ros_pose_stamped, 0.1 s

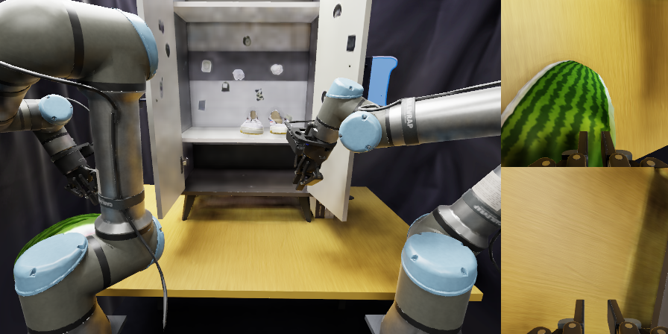R 342 -154 246, 34 29 -89, 88 24 41, 24. L 375 473 179, 1 -46 -89, -10 -88 45, 15. Camera -457 -2 532, 96 -1 -28, -1 -100 1
right_pose: {position: {x: 0.3415, y: -0.1544, z: 0.2461}, orientation: {x: 0.575, y: 0.785, z: 0.223, w: 0.056}}
right_gripper: {position: 0.0238}
left_pose: {position: {x: 0.3746, y: 0.4734, z: 0.1786}, orientation: {x: 0.971, y: -0.050, z: 0.016, w: 0.235}}
left_gripper: {position: 0.0146}

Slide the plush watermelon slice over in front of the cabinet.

right_pose: {position: {x: 0.3413, y: -0.1543, z: 0.2461}, orientation: {x: 0.575, y: 0.785, z: 0.223, w: 0.055}}
right_gripper: {position: 0.0239}
left_pose: {position: {x: 0.3706, y: 0.4999, z: 0.1804}, orientation: {x: 0.940, y: -0.253, z: 0.028, w: 0.225}}
left_gripper: {position: 0.0554}
